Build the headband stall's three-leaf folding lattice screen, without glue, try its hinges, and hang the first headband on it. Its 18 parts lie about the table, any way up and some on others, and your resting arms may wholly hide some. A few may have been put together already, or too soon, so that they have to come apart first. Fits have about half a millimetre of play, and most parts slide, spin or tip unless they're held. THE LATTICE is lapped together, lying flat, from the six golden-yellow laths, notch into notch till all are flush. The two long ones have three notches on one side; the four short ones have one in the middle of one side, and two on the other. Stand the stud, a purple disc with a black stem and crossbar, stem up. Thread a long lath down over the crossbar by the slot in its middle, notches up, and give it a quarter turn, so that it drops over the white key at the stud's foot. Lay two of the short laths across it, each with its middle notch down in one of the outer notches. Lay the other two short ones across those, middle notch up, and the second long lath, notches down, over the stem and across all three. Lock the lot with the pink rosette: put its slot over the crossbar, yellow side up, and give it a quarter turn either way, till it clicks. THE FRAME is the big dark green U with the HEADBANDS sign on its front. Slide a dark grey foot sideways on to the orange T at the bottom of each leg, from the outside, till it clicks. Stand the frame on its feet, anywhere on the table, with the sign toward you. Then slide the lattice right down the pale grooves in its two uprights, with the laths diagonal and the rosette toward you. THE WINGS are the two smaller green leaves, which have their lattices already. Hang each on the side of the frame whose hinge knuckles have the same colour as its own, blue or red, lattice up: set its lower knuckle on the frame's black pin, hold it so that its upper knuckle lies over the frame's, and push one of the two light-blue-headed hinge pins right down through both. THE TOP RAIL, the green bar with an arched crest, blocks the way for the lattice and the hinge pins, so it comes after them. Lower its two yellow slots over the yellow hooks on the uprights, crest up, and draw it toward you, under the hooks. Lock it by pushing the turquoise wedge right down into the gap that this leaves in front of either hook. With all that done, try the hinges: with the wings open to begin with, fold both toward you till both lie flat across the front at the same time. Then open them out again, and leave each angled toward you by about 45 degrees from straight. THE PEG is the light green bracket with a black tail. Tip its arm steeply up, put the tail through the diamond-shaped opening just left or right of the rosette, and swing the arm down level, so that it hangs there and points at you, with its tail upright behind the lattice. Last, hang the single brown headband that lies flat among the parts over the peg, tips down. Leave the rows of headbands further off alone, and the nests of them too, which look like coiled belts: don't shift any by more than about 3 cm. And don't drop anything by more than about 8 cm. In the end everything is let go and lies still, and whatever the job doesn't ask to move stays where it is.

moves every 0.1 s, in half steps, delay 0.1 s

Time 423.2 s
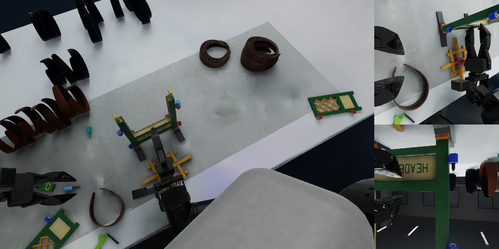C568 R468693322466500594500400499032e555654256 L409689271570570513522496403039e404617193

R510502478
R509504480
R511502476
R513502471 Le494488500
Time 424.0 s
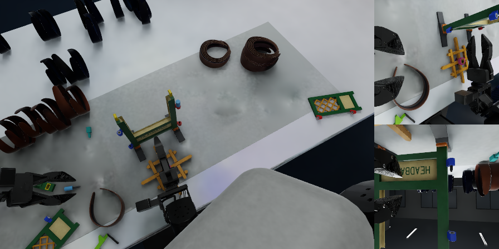C568 R472692315464503593502400503032e562656252 L409689271570570513522496403039e403616193

R521494501486490508500
R518492502486490508500
R522494504484490509500
R528492506483488511500
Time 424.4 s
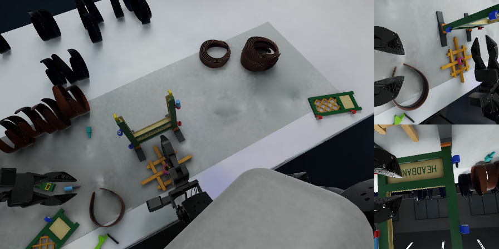C568 R477691315457510589506401515032e575655258 L409689271570570513522496402039e403616193

R521494506486492508500
R523494508486492508500
R523492506483490511500e566484511
R532492512482490508500e574478512 Le496488501
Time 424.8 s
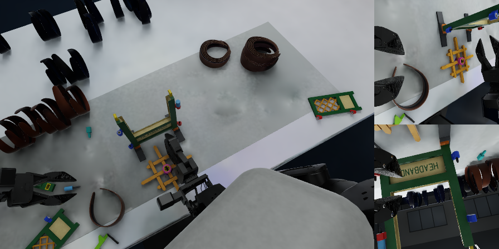C568 R481690316449517584512404526032e587653263 L409689271570570513522496403039e403616193

R525494507487492506500 Le496488501
R518494509492494505500 L510502497499496502512
R515496505490494505500 L522500504499490502512
R518494509489494507500 L531498503497490501510
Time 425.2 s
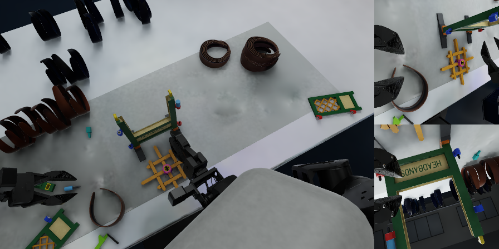C568 R485688317443521579514407535032e598649265 L410689271569571515525496403044e402614191

R518494509489494507500 L535498502497490501500
R520496509490494505500 L535500502497490501500
R516494508490496505500 L532500499497492501500
R516494510490496505500 L532500499497492501500
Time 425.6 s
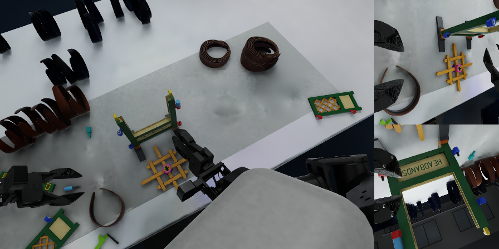C568 R488687318438525575516411543032e605645268 L416688273566572520533496406051e401610185

R514494509489494507500 L534502500497490501500
R517494512490494505500 L536502500497490501500
R517494511490494505500 L536502500497490501500
R517492511489494507500 L536500500498490499500
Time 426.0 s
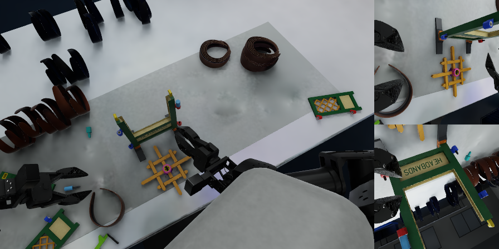C568 R490686319434528569517415550032e611640270 L421688274563574524540496408051e400607181

R517494511490496505500 L533502497498490499500
R517494512492496505500 L533504497496490501500
R514492509492494505500 L535504498496490501500
R517496512490494505500 L537502499498490499500
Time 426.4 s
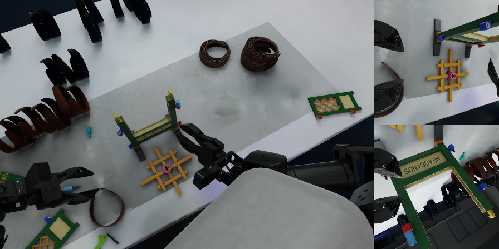C568 R492684320429530564518420557032e617635272 L426688276560575528547495412051e400605178

R515492512490494505500 L536502496498490499500
R518494515490496505500 L536502496496490501500
R516492514490496505500 L537502499496490501500
R516494514492494505500 L537502499497490501500
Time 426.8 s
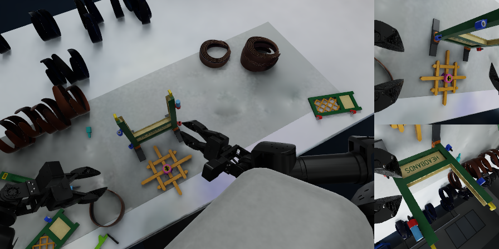C568 R494683322425531558518425564032e622629274 L432688276556576532554495416051e399604177

R518496515492494505500 L535502498497490501500
R520498516490496503500 L536502496498492499500
R517496517490496505500 L537502499498492499500
R515494516490496505500 L535504498497490501500
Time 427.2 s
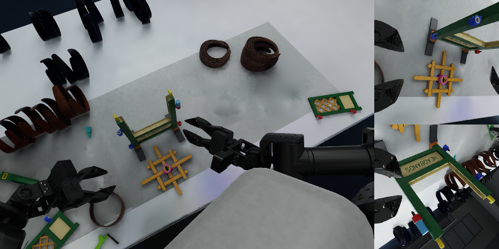C568 R497681323421532552518431570032e626624275 L438688277553577535560495420051e399603176

R519498518490496503500 L537502499497490501500
R512496513494498504500 L529502496496494499500e503512497
R513498516494498504500 L529504496496494499500e504514499
R513496511492496505500 L533504497498490499500
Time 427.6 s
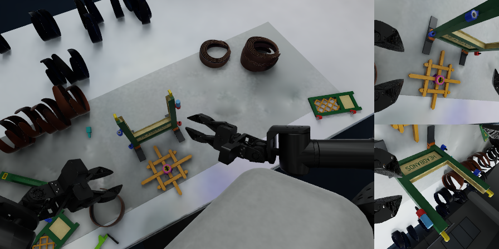C568 R499680325418532547517435574032e628620277 L443688278549579537565495424051e400604176

R517496519492496504500 L539504497498490499500
R515494518490496503500 L538504495498492499500
R517494519490498505500 L540504495498492499500
R517492519492498505500 L540504495496492501500
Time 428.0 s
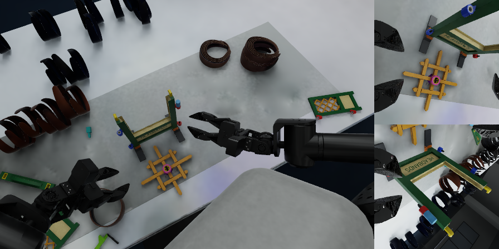C568 R501680326415533541516441579032e629617278 L448688278545580540571496429051e400606177

R513496516494498504500 L534504495496494499500
R513494517494496504500 L532504499498494499500
R513494517490496505500 L531508496497490501500
R517494523492498504500 L542506496498490499500
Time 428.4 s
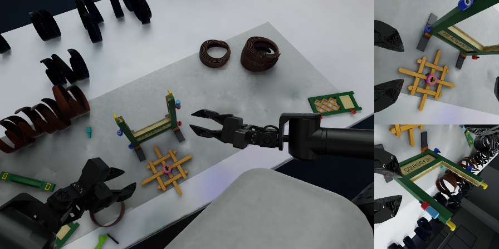C568 R502679327412532535514447583032e630615278 L453689279541581542575496434051e401609179

R514492520492496505500 L540506495498492499500
R515492518492496505500 L538508495496492501500
R515492523492498505500 L538508495496492501500
R512494519492498504500 L533504497498494499500
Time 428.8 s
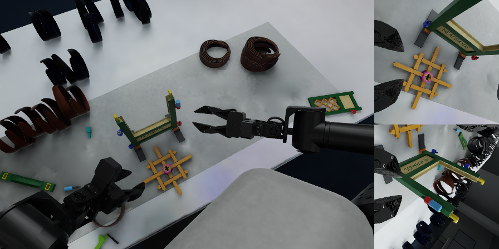C568 R505678329409531529512453587032e630613279 L459690279537582544580496440051e402614181

R512492519492498504500 L531508496498494499500
R512490519492496505500 L531514496497492501500
R515490523492496505500 L538514495496490501500e524544515
R516492525491498507500 L540514495496490501500e526548516
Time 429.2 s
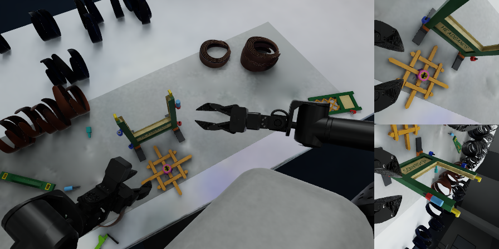C568 R507677331408530523509459591032e630613279 L463691280532583546584497446051e405619184

R513490522491496507500 L540512500496490499500
R512492519490496505500 L537512499496492499500
R511488521491498507500 L532516501497492501500
R511488521490496509500 L530522500497490501500
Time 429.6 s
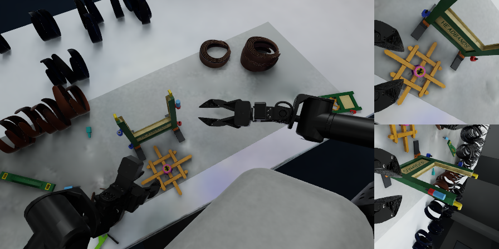C568 R509676333405528517506466594032e629614280 L469693281528583548588498453051e410627187

R513492522489496507500 L530524500496490501500
R512490526492498505500 L528524500496492501500
R511488523492498505500 L527520501496492501500
R510490521492498505500 L527520497496494501500
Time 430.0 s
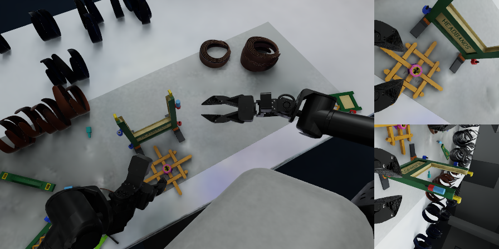C568 R512675335404525510503473596032e628616280 L473696283522584549592499460051e415634189

R506490517496500505500 L522516497496496499500
R505490515496500505500 L518516496496496499500
R506490513494498506500 L516518497496496501500e504502512
R506490517496500505500 L516518497e502502513
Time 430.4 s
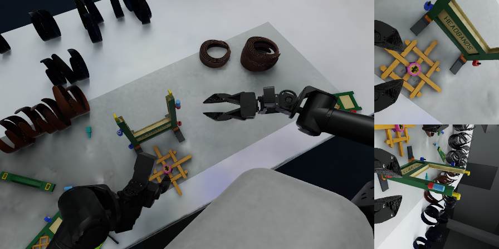C568 R513674336403523506501477597032e627617281 L475699284519585549594499465051e419638191

R506492517496500505500 L513516498497498501500
R505490515496500505500 L513514498
R503492514497500503500 L517514495498498499500
R503490514497500503500 L514514497497498501500
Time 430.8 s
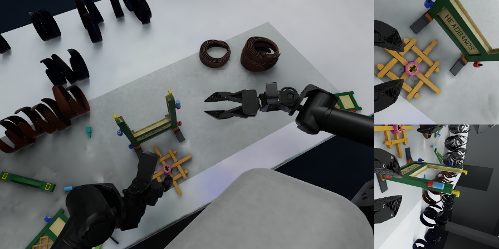C568 R514674337402522504499480598032e625619281 L476701285517585549595499468051e420639192

R503490514 L515514495
R503492514497502503500 L515512495496500499500
R504492512496500505500 L512512496496498501500
R503492514 L512512496
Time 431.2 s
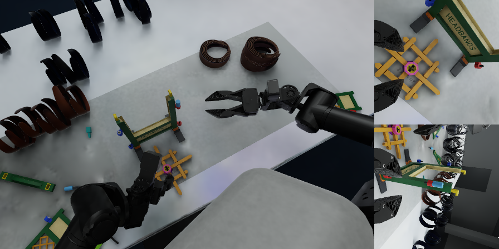C568 R515673338402521502498483598032e625619281 L477703286516586549595500470051e422640193

R503492514499502504500 L512512496498500499500
R504492512497500503500 L513512494498498499500
R504492512 L515512493
R503492514497502503500 L515512495497500501500
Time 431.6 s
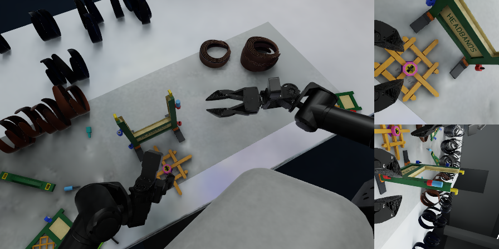C568 R515673338402519500497485599032e624620282 L477704286514586549596500473051e423642194

R502492513 L512512496
R502494513497500503500 L515512495498500499500
R502492511 L511510493
R502494511 L511508493
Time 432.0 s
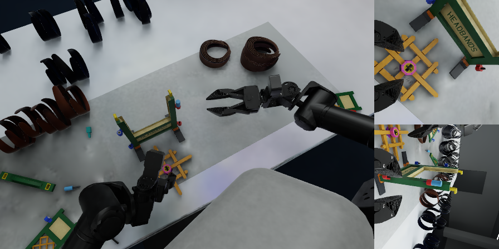C568 R516673339402518498496487599032e623621282 L478705287513586550597500474051e425643194

R503494510 L511506493
R503494510 L511504493
R501492509 L509504493
R500494506 L509504493
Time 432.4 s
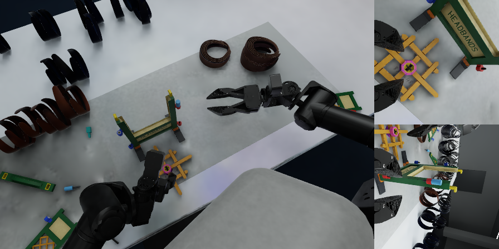C568 R516673340402518498496487599032e623621282 L478706287513586549597500474051e425643194

R501496504 L506502496
R501498504
hold
hold
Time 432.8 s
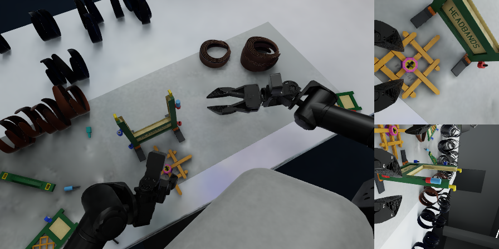C568 R516672340402518499497487599032e623621282 L479706286514586549596500473051e425643194

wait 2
L500512506497498501500
L503526514
L506528517
L508524514
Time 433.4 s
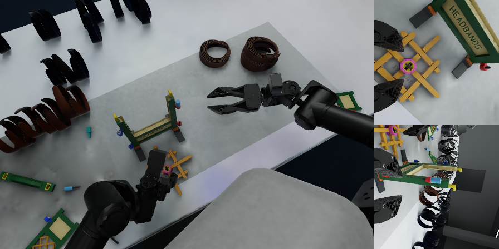C568 R516672340402518499497487599032e623621282 L479709288512587548597500474051e426643196

L505518510
L504510506
L504508506
L504510508
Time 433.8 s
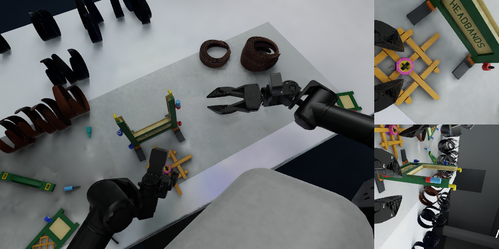C568 R516672340402518499497487599032e623621282 L479713290512587548597500474051e427644197

L504510506
L505510504
L504508506
L504508506
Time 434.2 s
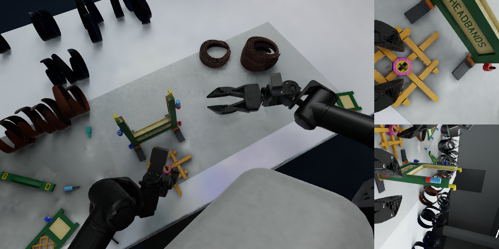C568 R516672340402518499497487599032e623621282 L480715291512587548597500474051e428644198

L504506506
L506502502501500498460
L504500501501500498460
L502500501500500500460
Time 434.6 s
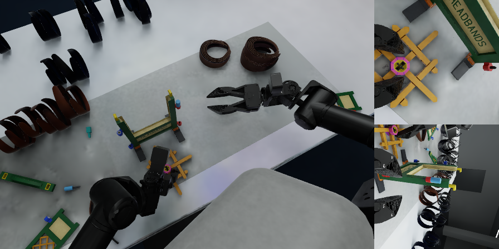C568 R516672340402518499497487599032e623621282 L480716292513587548597500475037e428645198

L501500498500500500470
L501500498500500500470
L501500498500500500470
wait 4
L492456497502502505490
L488412493507506511490
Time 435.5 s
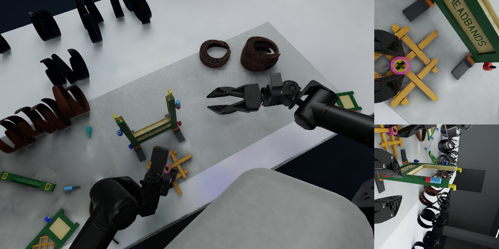C568 R516672340402518499497487599032e623621282 L480715291512587548597501474032e428644198

L485398505519510518490
L482408508525514524490
L483418500524516528490
L482420502524516528490
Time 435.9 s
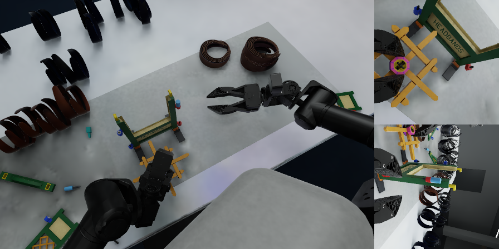C568 R516672340402518499497487599032e623621282 L476697290504582557593518468032e425642198

L478422503524516528490
L475422504523516530490
L472424507523516530490e457458512
L473424509524516528490e451448512
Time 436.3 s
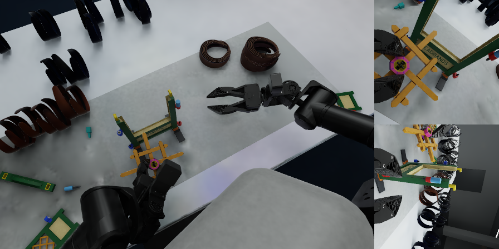C568 R516672340402518499497487599032e623621282 L471682290494572570583542463032e420638198

L467424509525516530490
L471424509523516530490
L475422510524516528490
L477418517524516528490e460440515
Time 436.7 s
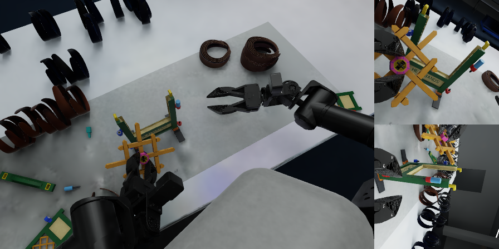C568 R516672340402518499497487599032e623621282 L465667292489557582568564464032e412629200

L481416517523516530490e463438525
L484410522525516530490
L490412522523516530490
L496414524523516530490
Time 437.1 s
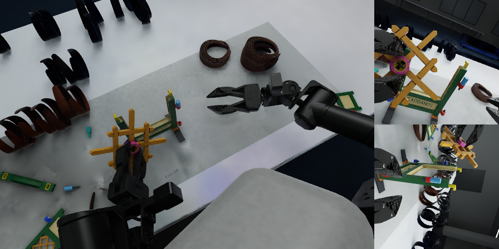C568 R516672340402518499497487599032e623621282 L460650296488540591549582470032e406618203

L501416532523516530490
L506424536521516529490e482426543
L511432545523516530490e486420550
L513440552525516530490
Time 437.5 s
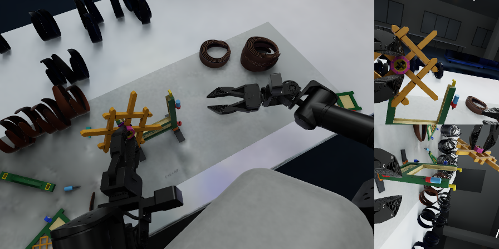C568 R516672340402518499497487599032e623621282 L461634303492522597528594481032e402607210

L518464556521516531490
L521480554518514528490
L513492539512508519490
L511498534507504511490
